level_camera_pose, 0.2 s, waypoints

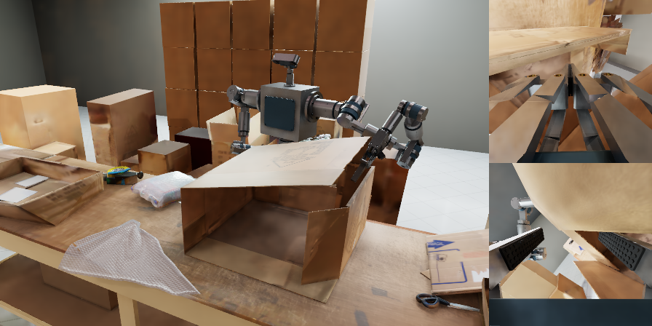R 359 618 1645, 63 -10 -77, -46 76 -46, 92. L 443 561 1365, -58 72 -38, -36 -64 -68, 0. Camera 862, 0 34 94, 100 0 0
R590654661563490423454576454092 L611640591442572462464436432000

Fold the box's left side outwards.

L610644591444573462463437432000
